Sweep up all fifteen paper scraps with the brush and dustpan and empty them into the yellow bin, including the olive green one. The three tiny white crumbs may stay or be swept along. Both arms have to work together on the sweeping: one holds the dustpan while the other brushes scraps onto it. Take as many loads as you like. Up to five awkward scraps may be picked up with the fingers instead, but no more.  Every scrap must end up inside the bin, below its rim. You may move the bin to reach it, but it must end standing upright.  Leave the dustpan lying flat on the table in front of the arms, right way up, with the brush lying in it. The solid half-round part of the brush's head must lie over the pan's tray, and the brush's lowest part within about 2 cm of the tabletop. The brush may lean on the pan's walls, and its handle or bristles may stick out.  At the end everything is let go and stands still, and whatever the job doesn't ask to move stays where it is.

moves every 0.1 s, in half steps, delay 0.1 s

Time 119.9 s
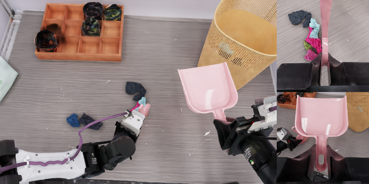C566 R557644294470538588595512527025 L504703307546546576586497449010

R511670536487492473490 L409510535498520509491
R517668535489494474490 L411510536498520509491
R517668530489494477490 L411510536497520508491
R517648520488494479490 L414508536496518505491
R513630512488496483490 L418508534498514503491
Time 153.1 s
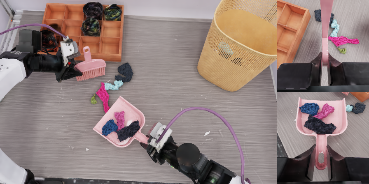C566 R512687293425533558560497580025 L457692354579555527533499405010

R582428561492546487490 L511476506502510484492
R584432555490544487490 L514478498501510486492
R582426554490544490490 L514482495499508484492
R581422552490544493490 L512482497499508484492
R579420551492544494490 L514484495499506484492
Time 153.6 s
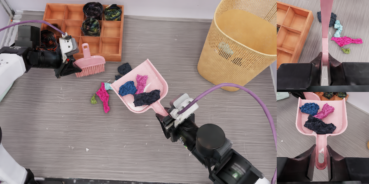C566 R524660307443526578580495560025 L457691356580554526531500405010

R579422551491544496490 L512484497500506487492
R581426552489544494490 L510486497500504490492
R585432550485546496490 L508490499500504493492
R587436550484546498490 L506494499
R596450556479550502490
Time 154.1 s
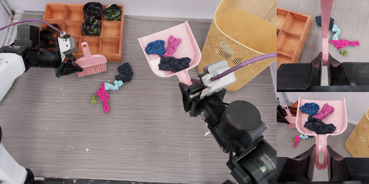C566 R538634318464518592593496537025 L458689356584549524528498404010

R602462561475554504490
R613484569468558506490
R619500571463560510490
R628518573459562512490
R632530570458564513490
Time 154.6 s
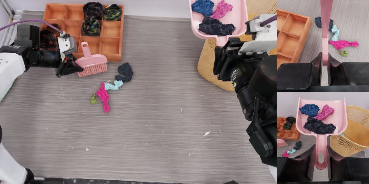C566 R559617332496521598600503503025 L459689355585548523528498404010

R632538568458562516490
R632542563461562519490
R615546560466554529490
R596548556469548539490
R543556532473534570490
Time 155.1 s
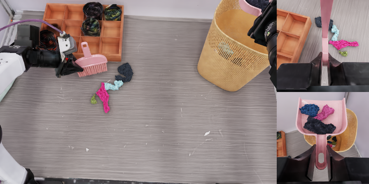C566 R584613348528534590593512466025 L459689355585548523528498404010

R499564512477524598490
R472572491478518613490
R462568484476518619490
R463564490473520620490
R462562494471522620490
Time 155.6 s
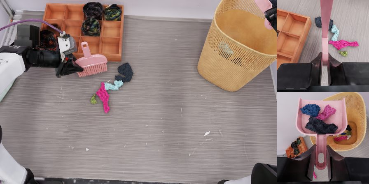C566 R589615352520549585569554452025 L459689355585548523528498404010

R467562498469522619490
R470556500467522618490
R479548505469520606490
R486540509470518597490
R490540510473514580490
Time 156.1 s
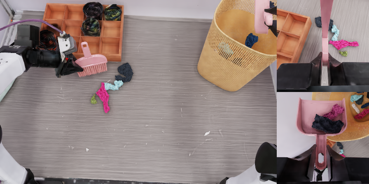C566 R589618354498560580520578441025 L459689355584548523528498404010

R494540508474512565490
R499540504477508545490
R504538505481504529490
R500538500483502520490
R497540498481500516490
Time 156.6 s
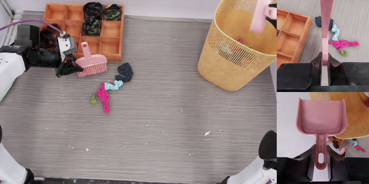C566 R591618356488561578496578438025 L458689356584549523528498404010

R494540495481500516490
R494540495482498514490
R494542495482498514490
R494542495481498516490
R494542495482500514490
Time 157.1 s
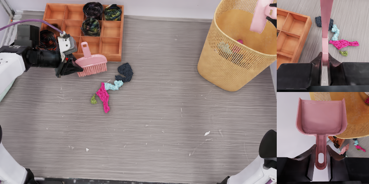C566 R591618356487561578495578438025 L458689356584549523528498404010

R495536496484500511490
R495522496491500506490
R497508498
hold
hold
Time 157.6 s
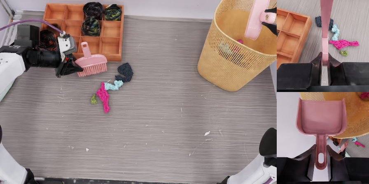C566 R590623356484566573491573432025 L458689356584549523528498404010

hold
hold
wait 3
R512498501503498482490
R520500503506496465490 L501500498
R527494500511492438490
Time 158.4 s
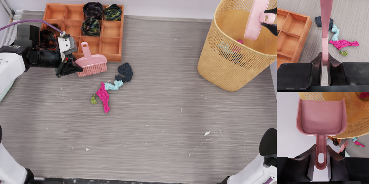C566 R591624356484567573492573432025 L458689356584549523528498404010

R533486499516488415490 L500500497500502500492
R528472493517482396490 L501502498
R522448484523478382490 L501502498500504500492
R524426481525476379490
R529422481523478378490 L503502500498506499492
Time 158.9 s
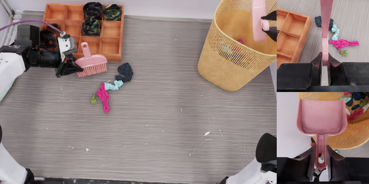C566 R592627356504568573531569434025 L458689355584549523527498404010

R521424481521482388490 L504502498498506499492
R511434481518488399490 L504502498498506499492
R459428465521488421490 L505500496497508498492
R415416447527486440490 L506498495497508498492
R381406432534484451490 L508496499498508496492
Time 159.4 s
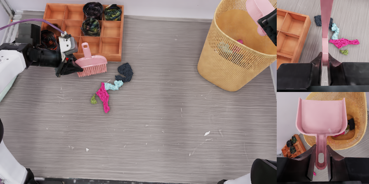C566 R586623351523556580573544448025 L458690356584550520525498403010

R372402425538482456490 L508498496500508497492
R376420423537484460490 L510498497500510497492
R380438426536486465490 L512498501500510497492
R382474427529486471490 L512500504502510497492
R384494429525488476490 L512502504502508497492
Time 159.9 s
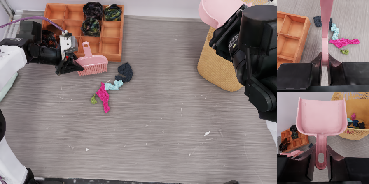C566 R552614336510539591591532476025 L459690357585550517520498402010

R391522429519490481490 L510508503502506497492
R397540431514494488490 L509510504
R408566432509498492490 L509514504
R416578435505500496490 L508514503
R424590438504502498490 L508514503
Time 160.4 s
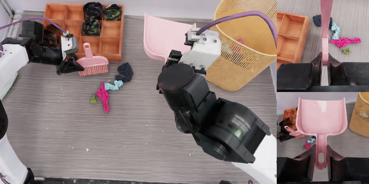C566 R524628319496539592598519497025 L459692357585550515519498402010

R427592441504502501490 L508514503
R426598442504502501490 L509518502
R421608442504502501490 L510522497
R418614439503500500490 L509526494
R419616438504498501490 L509528492
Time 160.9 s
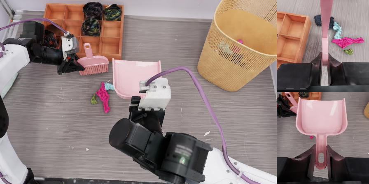C566 R506653304488546588599513507025 L459694359585550516518500402010

R420612436506498502490 L508528493
R420610436507498500490 L508526493
R419608435508498499490 L508526493
R420610433510496500490 L509524492
R437606441510496497490 L509524492
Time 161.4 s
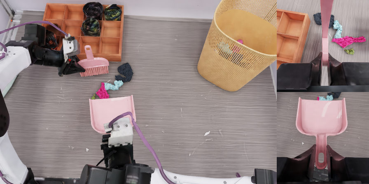C566 R489681287482553583598507517025 L459697358585550516518500402010

R451600449511494496490 L509524492
R474576471507496490490 L509522492
R494558485504496488490 L510522490497500498492
R505528504495498486490 L510520490
R512512511488498486490 L509520492
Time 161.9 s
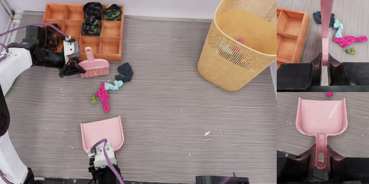C566 R482701277480557580597500524025 L459699358585549516518500402010

R508494523492502491490 L506520492
R505482534496506495490 L506522492
R500476527502504497490 L506524489
R496472519507502498490 L507524490
R492476514508498499490 L507522490
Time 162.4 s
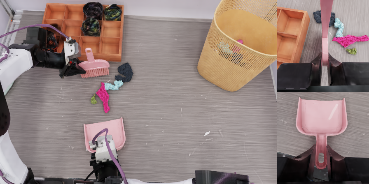C566 R482703279483564575598501522025 L459700359585549516518500402010

R491480516508498499490 L507522490
R489486519508498499490 L507520488
R487492520507500500490 L507520488
R489498524508500499490 L507518488
R494504525508502499490 L507516490
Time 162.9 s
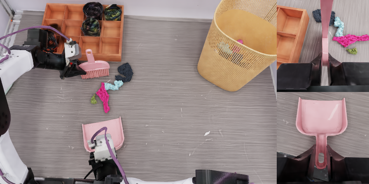C566 R481703280481564575597501523025 L459701358585549516518500402010

R499508522508502496490 L507516490
R506510519508502493490 L506516489495500496491
R510508517506502492490 L506516489495500496491
R512506514506502492490 L506512489494500498491
R510504513506502492490 L506506495
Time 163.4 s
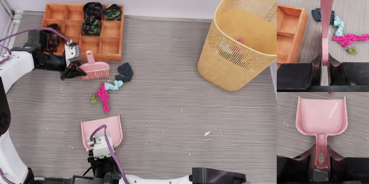C566 R480704281481563575597502523025 L459703358586549516518499402010

R512504511506502492490 L504500498
R512504511506502492490
R512504511506502492490
R512504511506502492490
R510502510506502495490
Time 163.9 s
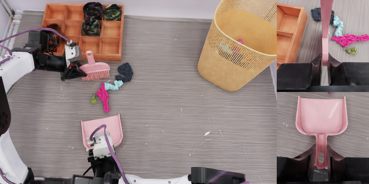C566 R480705282482563575597501523025 L459703357586549515519498402010

R508498506505500496490
R506496505
R506496505
R505496504
R503496502
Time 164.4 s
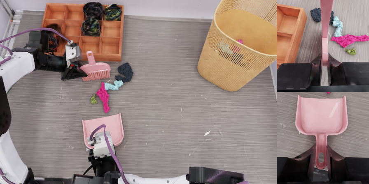C566 R481706282483563576597499523025 L460703357586549515518498402010

R502496501
R500496500
R499494502
R497494500
R497496500
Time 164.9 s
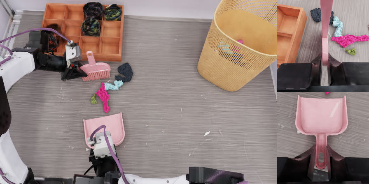C566 R482706283484562577597497523025 L460703357586549515518498402010

R497496500
R497496500
R498496499
R497496500
R497496500
R498496499
R498496499
R501498498493500500490 L502506494503500500491
R504500498485498496490 L504512488506498499491
R506496502487500498490 L508512469
R504494501490500500490 L511510451
R501494496491498498490 L513510435
R497496490493496500490 L514510428495496504491
R497496490493496500490 L511510428494494505491
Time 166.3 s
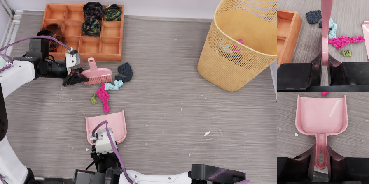C566 R483706285485563576598498521025 L462704351588546516517503402010

R497496490493496500490 L512508424492492504491
R498498493493498500490 L517508413486494502492
R496498495 L524508401480496500492
L531510391474500498492
R497498500 L536512377468502493492
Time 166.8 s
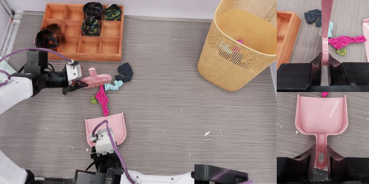C566 R483705283484566574597498522025 L462702346584547526521516404010

R495498504 L537512373462506491492
R495496506 L537514366454510491491
R494494511 L536522375448510489491
R494494511 L532534379444510488491
R493494512 L526546385440510490491
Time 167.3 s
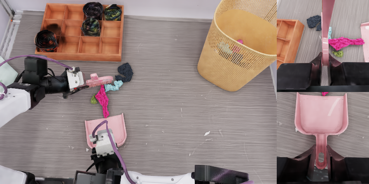C566 R483706282484567572597498523025 L464697342583546532522526406010

R493494512 L523552385439510492491
R493494512 L523552385439510492491
R493494512 L523550385439510492491
R493494512 L523552385439510492491
R493494512 L523552385439510492491
R493494512 L520552393437512491491
R493494512 L515554399434514491491
R493494512 L508550429433514493491
R493494512 L501546458434514491491
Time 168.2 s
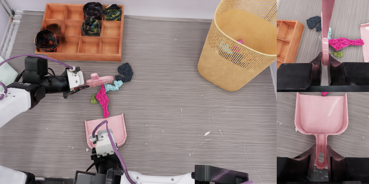C566 R483706282484567572597498523025 L464697343583547531521524405010

R496496505498502503490 L495536484440512490491
R497498498490502503490 L486532505450506493491
R497496498490502503490 L482532521464502498491
R496496492491500506490 L480514547484500498491
R494496488492498504490 L477506551496496499491
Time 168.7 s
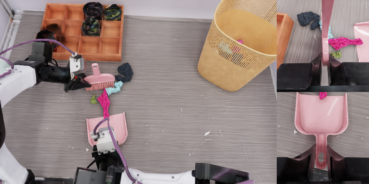C566 R484706284485567572598498522025 L464702346586549513516498401010

R494496488492498504490 L479504549
R494496488492498504490 L482502531506496499491
R494496488492498504490 L485500524507496500491
R494496488492498504490 L485498516506496502491
R494496488492498504490 L485498516506496502492
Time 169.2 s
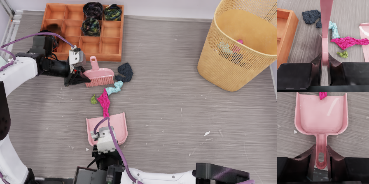C566 R484706284485568572598499521025 L463704351587548512516495402010

R494498488495498504490 L485498516506496502492
R494500491 L485498516506496502492
R496500495 L486498515506498502492
R497502498 L490498513506498502492
L494498511506500502492
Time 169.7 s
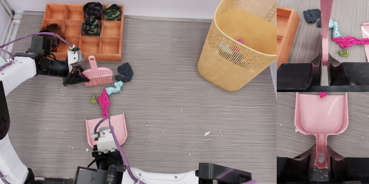C566 R484705283484569570598500522025 L462704352587548513518495402010

L498498509
L500498507
L499498504
hold
hold
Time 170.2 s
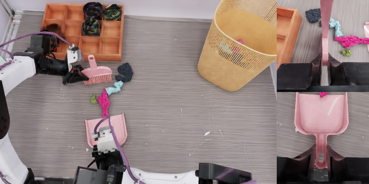C566 R484705283484570570597500522025 L461703353586549514518497402010

hold
R502500501497500498490 L503504492503498500492
R504502501493500492490 L505510486
R503500502495500494490 L508510469503498500492
R506500505498500496490 L510510450
R511506508 L512510434
R513506510502502494490 L512510427492496501491
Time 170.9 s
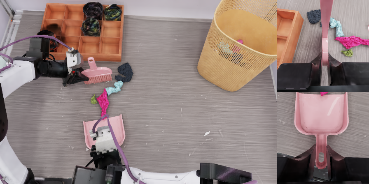C566 R482704282483572567597502523025 L461704352587547518518504402010

R513506510502502494490 L516510422489496502491
R514506508502502494490 L520510420487498500491
R512506507502502494490 L524510421487498500491
R512506507504502495490 L527508420487498500491
R511506506504500495490 L528508416487498500491
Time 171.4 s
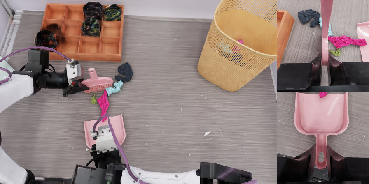C566 R483704282483572567597502523025 L463704342586547519519504402010

R509506504 L529508414486498502491
R509506504 L523504422486500502491
R509506504 L518498429487502500492
R508506503 L511498451489502502491
R508504503 L507498463490500500491
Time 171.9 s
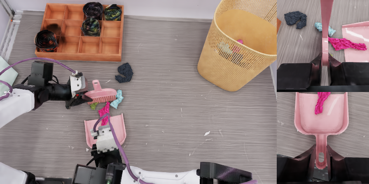C566 R483705282484572568597501522025 L467703331586548517518502402010

L507502470492500501491
L506506472490500500491
L507506470492500501491
L506504472492502501491
L505504476493502500491
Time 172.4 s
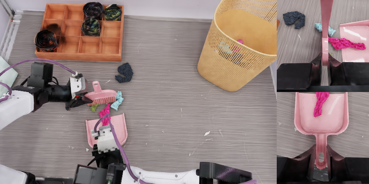C566 R484705283484571568597500522025 L467703329586548517519501402010

L504502485494500501491
L500504490
L500502493
hold
hold
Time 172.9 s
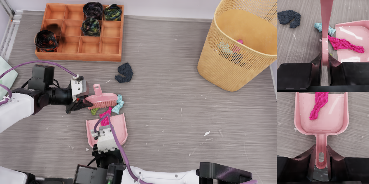C566 R484705283484571568597500523025 L468703327586549515518498402010

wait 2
R490500497496502499490 L490508493500504500491
R482502494492502497490 L482514484498508499491
R468500493493502500490 L471512486498506499491
R452500491496500502490 L461510489498502499491
R459500492 L466508485496498499491
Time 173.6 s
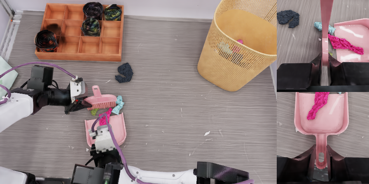C566 R482705283485572568597499523025 L466703326586549514516499401010

R472500491 L476504482497494500491
R482500491 L491502468
R484500491 L500502460
R484500491 L504500461
R484500491 L507500463
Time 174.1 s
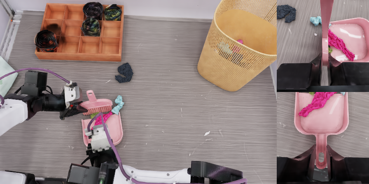C566 R480705283485572568597499522025 L463704320586549515519498402010

R486500492 L510496463
R489500492 L512494464
R491500496 L514490461
L512490464497502498492
R497498500 L506494482
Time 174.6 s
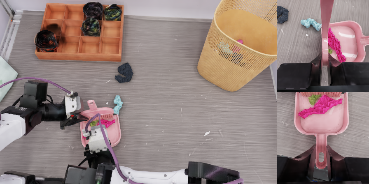C566 R478705282485572568598500522025 L465702313586549516519499402010

R500496500 L500500493
R500496500 L500504497
L500506497
L500506497
L498506499
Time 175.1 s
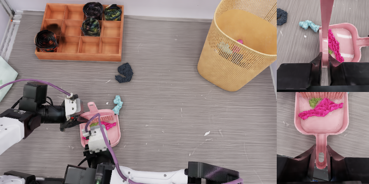C566 R478705282485572567598500522025 L465701311586549516518499402010

L498506499
L498506499
L500506500
L500504500
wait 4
L494498498493502500492
L491496496486504502492
L484454511485502504492
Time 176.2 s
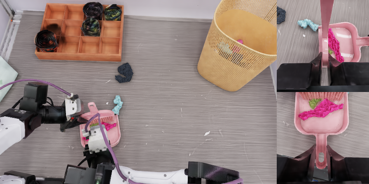C566 R478705282485572567598500522025 L465702310586549514518497402010

L480410530488498503491
R496486509515506506490 L481406553498490503491
R491474516531510515490 L486424566508482503491
R497470510549512519490 L489458552502480507491
R503468500563510519490 L488474546498478509491
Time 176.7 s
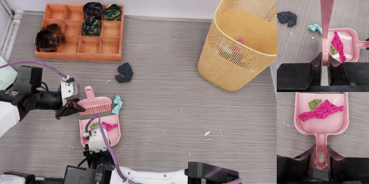C566 R477704283484570570598501521025 L464691318584552515522493403010

R530472483560504507490 L489466559501476508491
R547468477554500495490 L490460564501476508491
R574434495534500488490 L494460572504470508491
R597406510520498480490 L498460576504466508491
R615382536513500480490 L510462574505462506491
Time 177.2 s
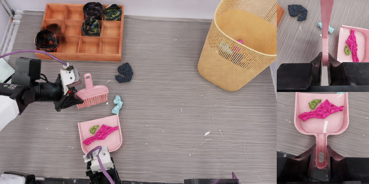C566 R482701276482553583597496524025 L461688325578558524536491407010

R620374549510500480490 L519462579508458506491
R625388563511500476490 L523462579508456506491
R626406561509498472490 L525462581510452507491
R620416557505496469490 L526460582511450506491
R611416555504494471490 L528458580514448505491
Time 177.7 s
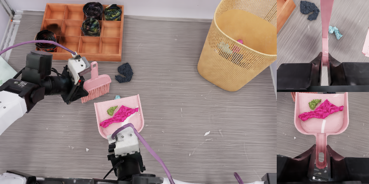C566 R500674285483550585598496522025 L465688333567564537555490417010

R601414555503492475490 L529458579514448505491
R588404556503490480490 L529456579515446504491
R576392559505486486490 L532454581515442504491
R569386561506484489490 L533454579518440503491
R567392564507484490490 L538454580519436501491
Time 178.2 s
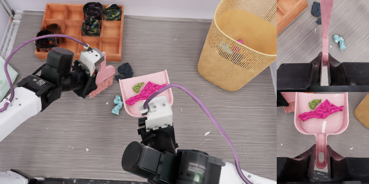C566 R519655297487550585597490521025 L472689339551570550575493434010

R564394565509482492490 L539454579522434501491
R564402568509482492490 L540454577523430499491
R565404570509482494490 L541454575524428501491
R567408577508484496490 L544456572527424500491
R566410582508486499490 L543460567529422501491
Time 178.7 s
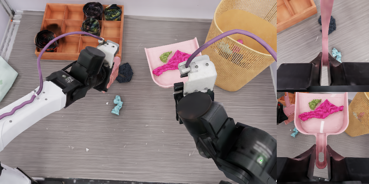C566 R537635310488548587597489519025 L482689346528571564592500460010

R570422587507488498490 L540468560529418501491
R571436592504490498490 L535472553530416503492
R578454600501492498490 L533474549535416503492
R584462602501494498490 L531474545536418505492
R591470605501494498490 L538472546542422501492
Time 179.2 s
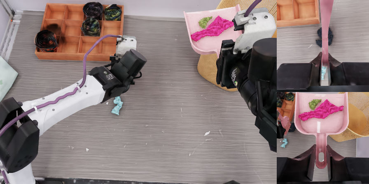C566 R560621326495547588599490510025 L495691354498565576600506498010

R595476607501496498490 L543470547544428498492
R609492605499498492490 L546494542543444492492
R620508604495502486490 L547516535538458489492
R614522582489500464490 L525532523528476493491
R605530563482498444490 L513534520520488497491
